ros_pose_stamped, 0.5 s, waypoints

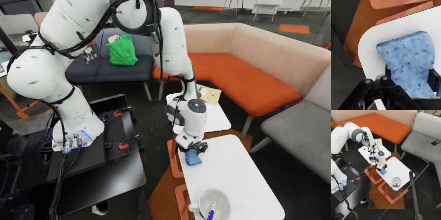R 446 -191 15, 0 0 -100, 91 -42 0, 54. Camera 220 -542 738, 20 69 -69, 94 -34 -6
pose: {position: {x: 0.4462, y: -0.1906, z: 0.0150}, orientation: {x: -0.842, y: -0.539, z: 0.000, w: 0.000}}
gripper: {position: 0.0544}

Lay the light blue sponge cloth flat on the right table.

pose: {position: {x: 0.4464, y: -0.1906, z: 0.0146}, orientation: {x: -0.843, y: -0.538, z: -0.001, w: 0.001}}
gripper: {position: 0.0798}
